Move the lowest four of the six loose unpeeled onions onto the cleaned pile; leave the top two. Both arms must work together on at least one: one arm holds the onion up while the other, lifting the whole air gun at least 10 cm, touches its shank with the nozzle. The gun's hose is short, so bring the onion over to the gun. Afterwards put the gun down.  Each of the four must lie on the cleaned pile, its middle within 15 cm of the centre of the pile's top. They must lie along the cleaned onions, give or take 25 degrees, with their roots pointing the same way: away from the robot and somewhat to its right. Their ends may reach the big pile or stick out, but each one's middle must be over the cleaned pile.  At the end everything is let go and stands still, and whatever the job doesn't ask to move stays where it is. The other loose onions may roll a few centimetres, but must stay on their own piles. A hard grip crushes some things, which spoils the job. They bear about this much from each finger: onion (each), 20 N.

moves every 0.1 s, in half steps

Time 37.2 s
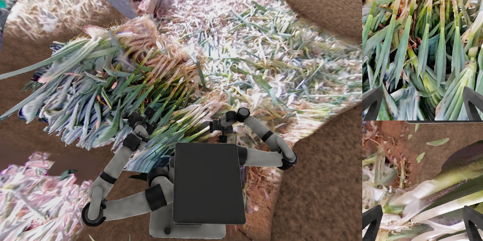C563 R558778375498600498400498504089e617716315 L453724372504560580584541464089e421699259

R503504499e501496498
R510514496501502498500e500488494
R523526492e500474485
R536536485502504496500e498460478
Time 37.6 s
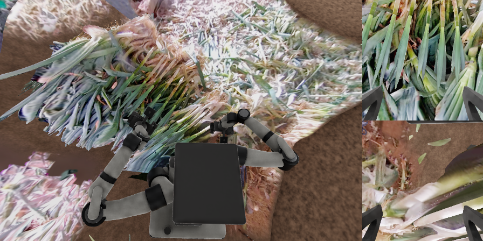C563 R561782374497600498400498505089e617712313 L453724372504560580584541464089e421699259

R551540482502504494500e497450471
R560538475505504493500e494444467
R565536468504504495500e492442462
R569532459e487442462
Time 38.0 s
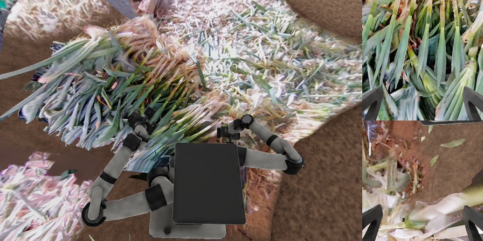C563 R573790369500600501400500508089e616702307 L453724372504560580584541464089e421699259

R563528452e485446464
R560520453e484450465
R547516452e484458470
R535508462e486470477
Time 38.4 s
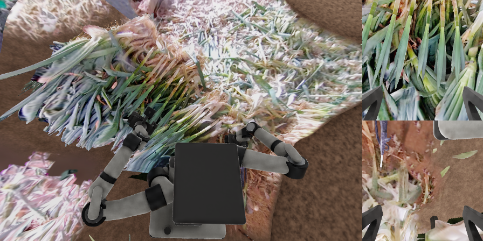C563 R584795359500600499400500509089e613693301 L453724372504560580584541464089e421699259

R520500482e491480485
R508498497e496492494
hold
R494502498
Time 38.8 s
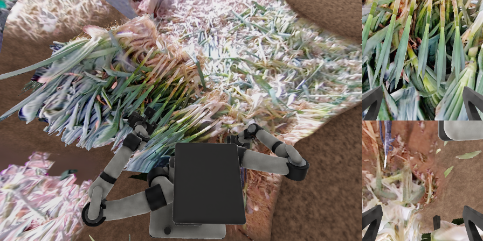C563 R586794358501600500400501509089e612691299 L453724372504560580584541464089e421699259

hold
hold
hold
R507510503499500502500e502506505
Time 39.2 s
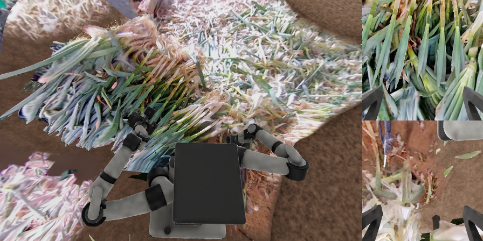C563 R586794358501600500400501509089e612692299 L453724372504560580584541464089e421699259

R527540513501506503500e509524515
R557584519502512501500e518548529
R579626517504514500500e524572536
R587660494502512501500e526592537
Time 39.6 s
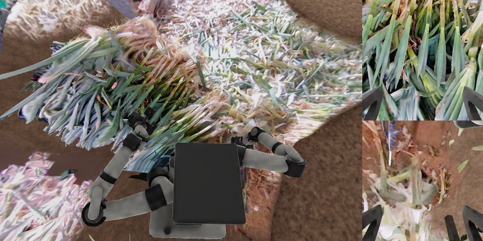C563 R599812362502600505401501516089e615701304 L453724372504560580584541464089e421699259

R591680468500510500500e524606531
R584688437499506502500e520616521
R573688400495502502500e513618505
R558674373490498503500e506612491
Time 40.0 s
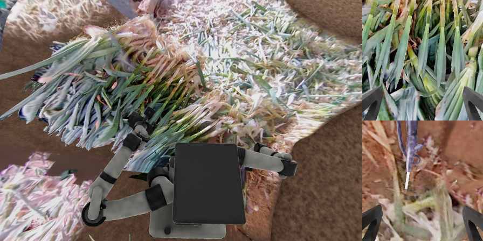C563 R618847350503600505402502518089e618722307 L453724372504560580584541464089e421699259

R536646363488494504500e498598484
R517606384490494504500e494574483
R508560432495496502500e496544488
R502524473e498518495
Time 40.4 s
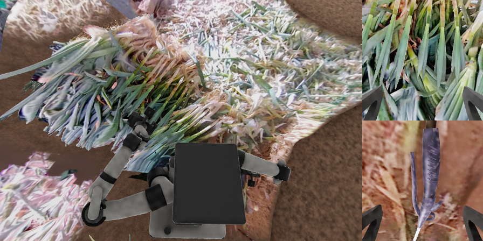C563 R622866330501600499401501514089e618735304 L453724372504560580584541464089e421699259

R501506498
R502500505
R503500503
hold
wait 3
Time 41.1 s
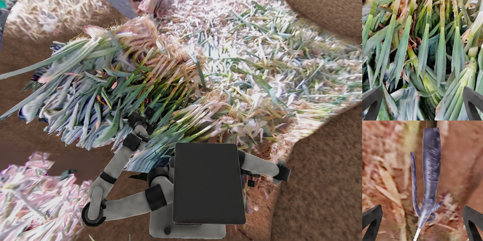C563 R622866330501600499401501514089e618736304 L453724372504560580584541464089e421699259

R501512503502500501485
R501524503502500501485
R498530504500500500492
R493526497
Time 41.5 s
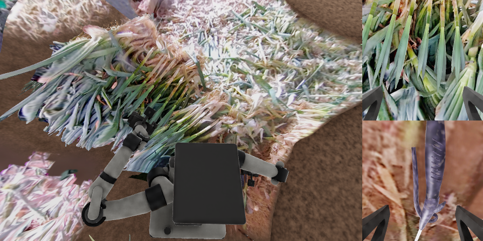C563 R623870332501600501401501514073e617740304 L453724372504560580584541464089e421699259

R491526494
R496528494
R496530494
R494526493
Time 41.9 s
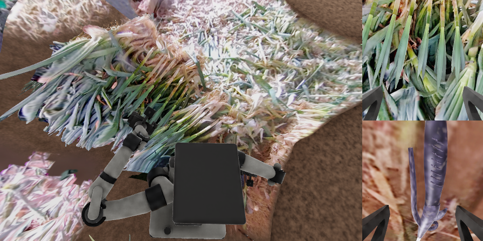C563 R623875333501600501401501514073e616746304 L453724372504560580584541464089e421699259

R495524491
R497522492
R495520491
R495518491
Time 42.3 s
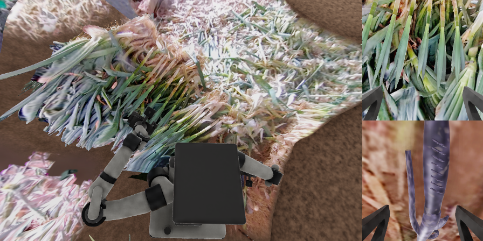C563 R622879333501600501401501514073e614750303 L453724372504560580584541464089e421699259

R495516491
R497514492
R497512492
R497512492
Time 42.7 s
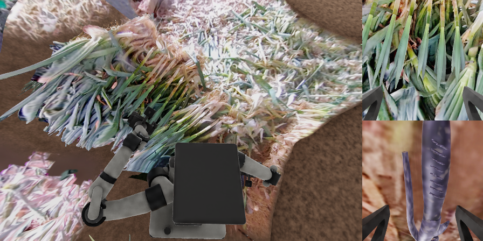C563 R622881333501600501401501514073e613753303 L453724372504560580584541464089e421699259

R497512490
R497512490
R499510493
R499510493
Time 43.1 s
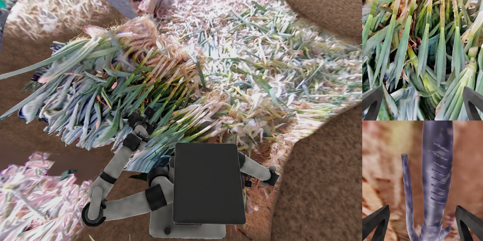C563 R622883333501600501401501514073e612755303 L453724372504560580584541464089e421699259

R497510492
R497512492
R497512490
R497512490
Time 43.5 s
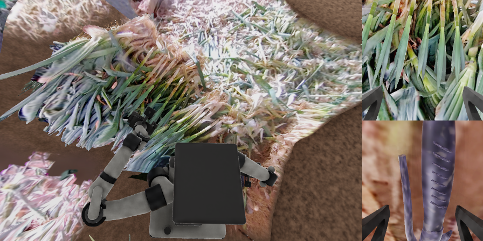C563 R622885333501600501401501514073e611757303 L453724372504560580584541464089e421699259

R497512492
R497510492
R497506492499502502460 L500500500500500500460
R499502491497500501460 L500500500500500500460
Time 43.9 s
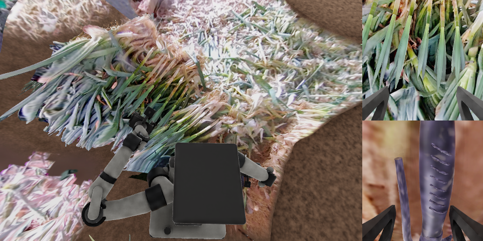C563 R622886333500600501401500514053e610759303 L453724372504560580584541464065e421699259

R501502492497500501460 L500500500500500500460
R502500494498500499460 L500500500500500500479
R500500494498500499460 L500500500500500500495
R500500494498500499460
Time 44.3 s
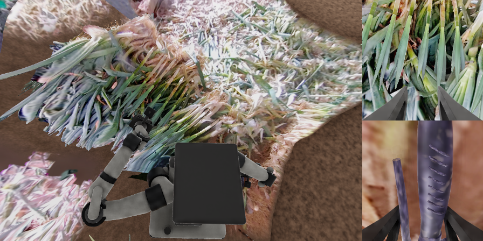C563 R622886333500600501401500514046e610759303 L453724372504560580584541464033e421699259

R500502494
R500502496
R500500496
hold
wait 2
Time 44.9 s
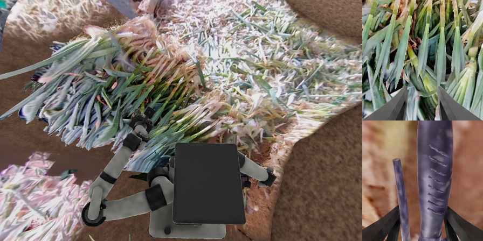C563 R622886333500600501401500514046e611758303 L453724372504560580584541464033e421699259

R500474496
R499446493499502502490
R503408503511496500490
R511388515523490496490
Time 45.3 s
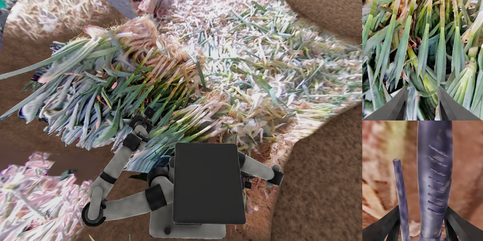C563 R619875330498600504401498513046e616745303 L453724372504560580584541464033e421699259

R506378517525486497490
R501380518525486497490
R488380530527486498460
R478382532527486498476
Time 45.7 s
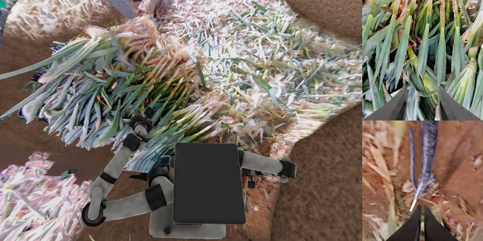C563 R616853332498598519400497503002e618721305 L453724372504560580584541464033e421699259

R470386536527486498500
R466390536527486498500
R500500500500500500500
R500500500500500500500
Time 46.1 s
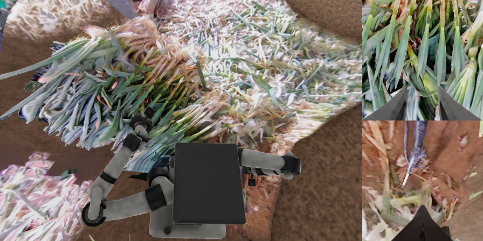C563 R613841334498596527400499498000e616708305 L453724372504560580584541464033e421699259

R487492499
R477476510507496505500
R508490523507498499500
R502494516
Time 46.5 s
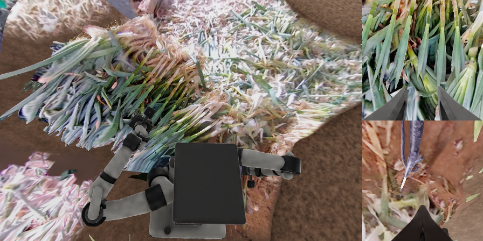C563 R610840333497596527400498497000e616708305 L453724372504560580584541464033e421699259

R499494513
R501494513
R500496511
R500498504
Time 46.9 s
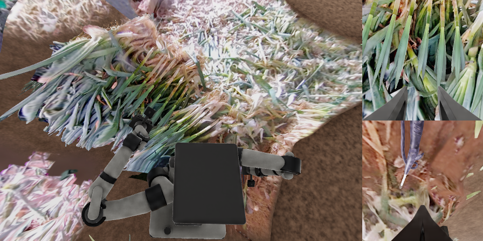C563 R610840334497596528400498497000e616708305 L453724372504560580584541464033e421699259

hold
hold
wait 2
R503512499496502500540
R504524495494502500540
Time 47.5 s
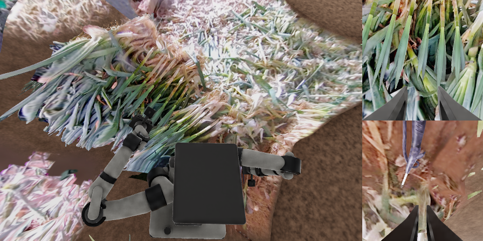C563 R612840335497596528400498497019e616709305 L453724372504560580584541464033e421699259

R503530493491504501540
R500534485488506502540
R503534486487506499540
R503534486489504500534
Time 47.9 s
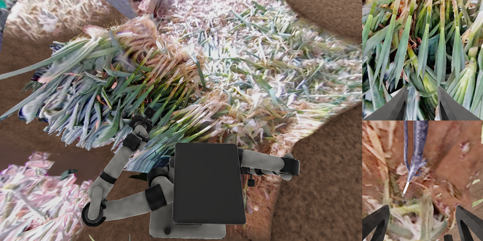C563 R613846334498597523400498499079e617714305 L453724372504560580584541464033e421699259

R503530488491504501517
R504530484489504500506
R501532487489504500500
R501532487489506500500
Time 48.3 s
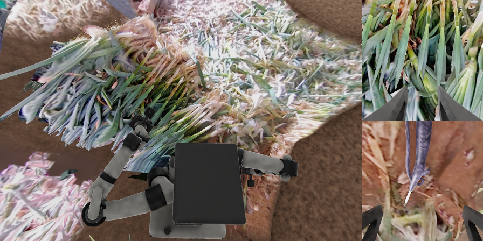C563 R614851333498598518400498501089e618719305 L453724372504560580584541464033e421699259

R502534486489506500500
R503532486490504498500
R503532486490504498500
R502528486489504500500
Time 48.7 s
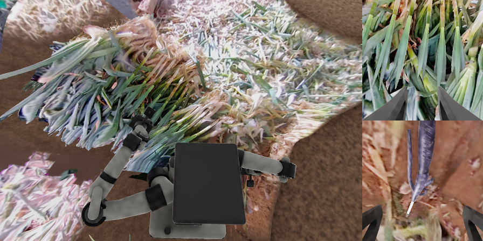C563 R615857332499599512400499503089e619724305 L453724372504560580584541464033e421699259

R500520489492504499500
R498518488494504500500
R500520489494504500500
R503520488491504501500
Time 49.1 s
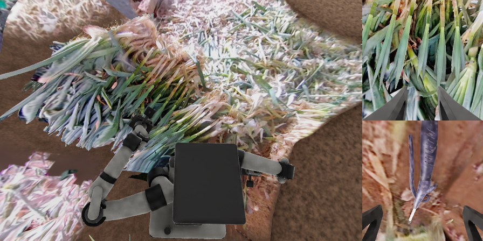C563 R616860331500600509400499505089e619728304 L453724372504560580584541464033e421699259

R500518489493504501500
R497516490494502500500
R498516488494502500500
R497516490494502500500
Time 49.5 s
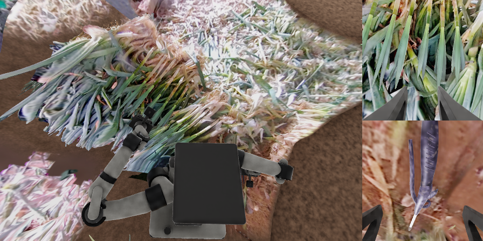C563 R616862331500600506400499506089e619731304 L453724372504560580584541464033e421699259

R502514490494502500500
R500514489
R498512488
R498512488494502500500
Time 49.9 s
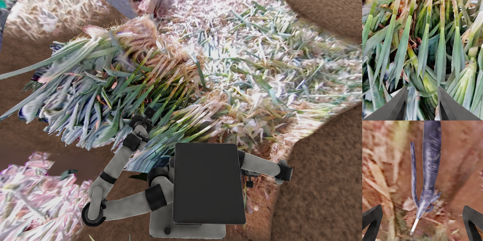C563 R617864330500600505400500507089e618733304 L453724372504560580584541464033e421699259

R498512488494502500500
R499512493
R499514491496502500500
R500514489494502500500
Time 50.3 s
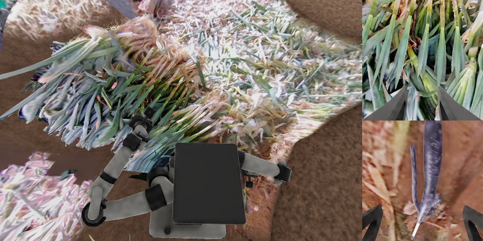C563 R617866330500600503400500508089e618735304 L453724372504560580584541464033e421699259

R497512490494502500500
R497512490
R499508491
R499506491
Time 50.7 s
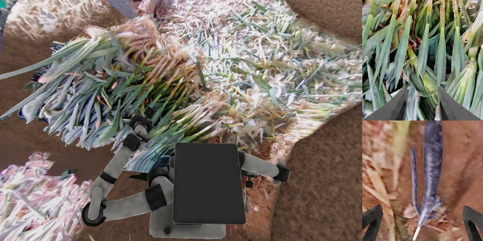C563 R617868330500600502400500509089e618737304 L453724372504560580584541464033e421699259

R497504492
R497504490
R499502491
R499502491
R499502493
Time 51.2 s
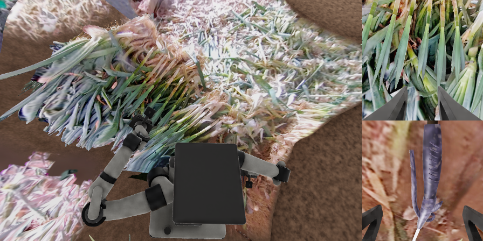C563 R617868329500600501400500509089e618737303 L453724372504560580584541464033e421699259

hold
hold
hold
hold
R499512502497500501485
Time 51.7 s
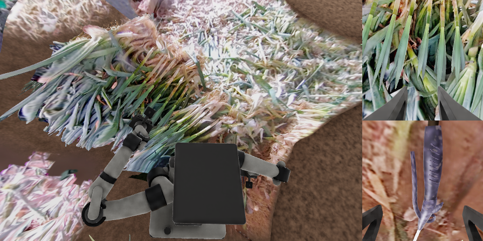C563 R617868329500600500400500509086e618738303 L453724372504560580584541464033e421699259

R499524502497500501485
R497530503499502502492
R493522497
R493520497
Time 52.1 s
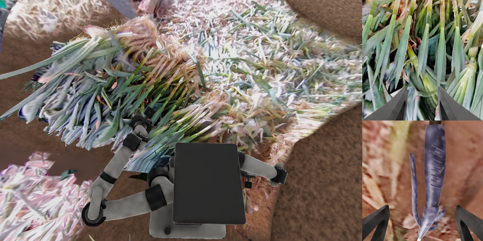C563 R618873329501600499400501509073e617743303 L453724372504560580584541464033e421699259

R496522500
R497524501
R494522500
R494520500
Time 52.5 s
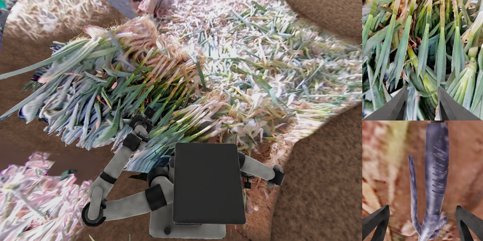C563 R618877329501600499400501509073e616747302 L453724372504560580584541464033e421699259

R496518500
R496518500
R494516498
R494514500
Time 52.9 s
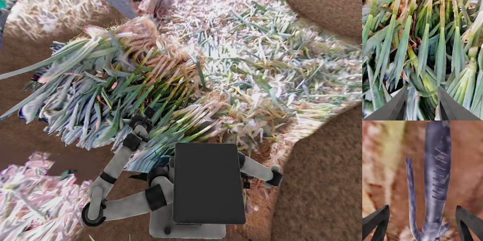C563 R617880329501600499400501509073e614751302 L453724372504560580584541464033e421699259

R496512498
R497510501
R497508501
R496508500
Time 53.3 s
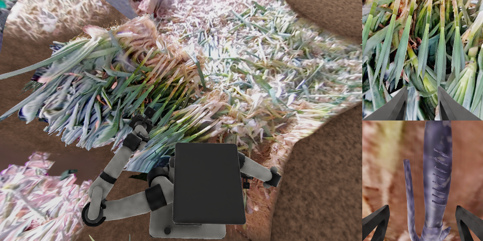C563 R617882329501600499400501509073e613753301 L453724372504560580584541464033e421699259

R498510499
R496510498
R496510498
R496510498
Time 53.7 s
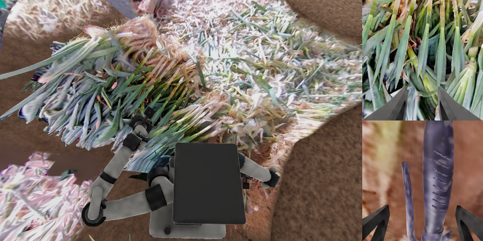C563 R617884329501600499400501509073e613755301 L453724372504560580584541464033e421699259

R498510499
R496510500
R496510500
R496510500
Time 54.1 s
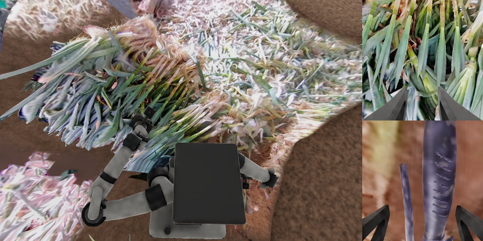C563 R617886329501600499400501509073e612757301 L453724372504560580584541464033e421699259

R498506499499500502460
R498502499499500502460
R497500501502500501460
R501498503502500501460
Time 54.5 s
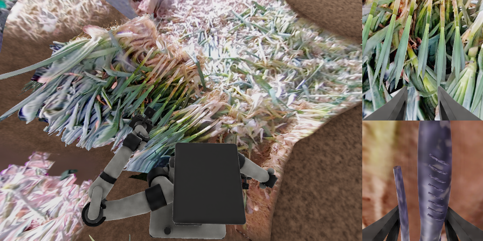C563 R617887329500600499400500509047e611758301 L453724372504560580584541464033e421699259

R498500499500500500460
R498500499500502500460
hold
hold
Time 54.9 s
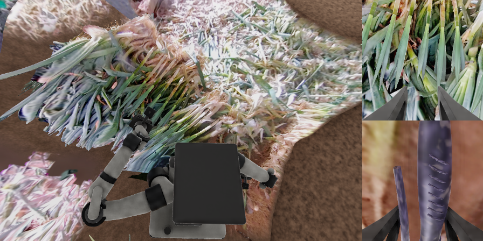C563 R617887329500600499400500510047e611758301 L453724372504560580584541464033e421699259

hold
hold
R504472502502500501490
R504444502
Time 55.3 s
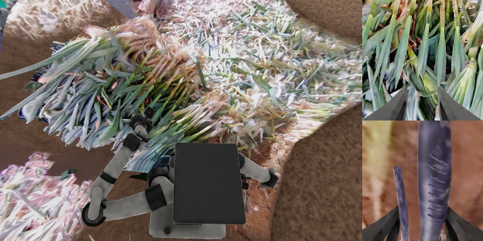C563 R616884329498600499401499510047e613754301 L453724372504560580584541464033e421699259

R509410504512494498490
R513390512521488496490
R510382513523486496490
R504384510521488496490
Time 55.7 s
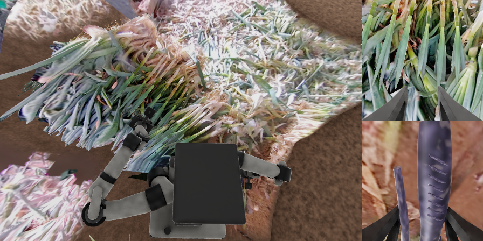C563 R614864330498599513400497503047e618732303 L453724372504560580584541464033e421699259

R494386521523488496490
R488386530525488497490
R482388534525488497490
R477390536523488496490
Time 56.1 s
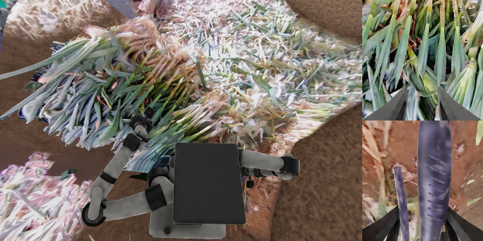C563 R609842333496596528400498495047e616710306 L453724372504560580584541464033e421699259

R472392538524488499490
R469392539524488499490
R468392537525488497490
R463392539527486498490
